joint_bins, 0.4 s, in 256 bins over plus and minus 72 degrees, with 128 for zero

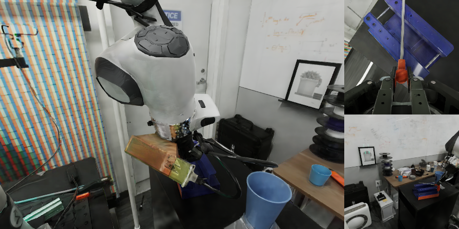R joints 36 -6 -35 -160 67 162 -92, 412 24 137, 28 35 -89, 50 -85 -17, 18. Camera 214 -310 446, 42 81 -41, 88 -47 -2

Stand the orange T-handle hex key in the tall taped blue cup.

100 126 154 148 51 89 199 0
